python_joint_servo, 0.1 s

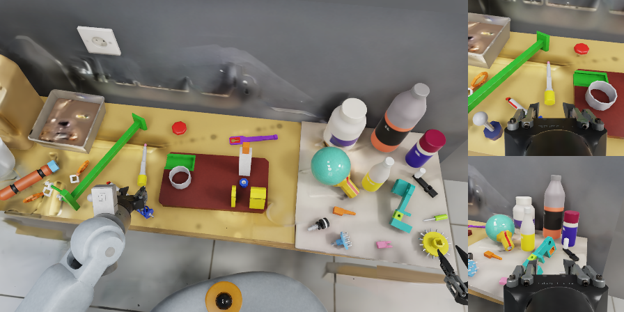R joints -132 76 78 100 43 18 -42, 164 -542 119, 95 -4 -30, -3 -100 4, 43. L joints 52 -45 7 -115 -75 42 -45, 512 168 76, 67 -14 -73, -19 -98 2, 42. Camera 84 -4 991, 45 -10 -89, -23 -97 0
right.servo_j([-2.312, 1.329, 1.364, 1.742, 0.749, 0.311, -0.725])
right.gripper.move(0.043)
left.servo_j([0.910, -0.784, 0.114, -2.014, -1.317, 0.725, -0.789])
left.gripper.move(0.042)

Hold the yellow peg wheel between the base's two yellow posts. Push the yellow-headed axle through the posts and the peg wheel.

right.servo_j([-2.288, 1.334, 1.315, 1.663, 0.768, 0.381, -0.721])
right.gripper.move(0.042)
left.servo_j([0.778, -0.778, 0.228, -1.962, -1.424, 0.729, -0.863])
left.gripper.move(0.041)
